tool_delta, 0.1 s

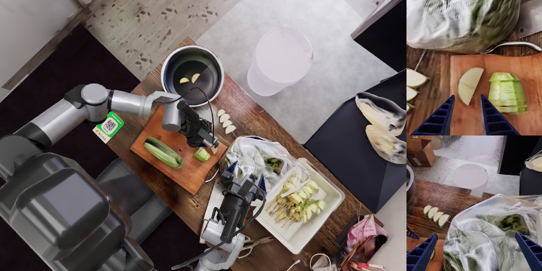R 165 1093 -57, 38 57 73, 88 1 -47, 103. L 22 1262 49, 49 79 -37, -60 0 -80, 37. Camera 1325, 0 100 6, 100 0 0

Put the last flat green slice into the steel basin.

L497499507500500500506
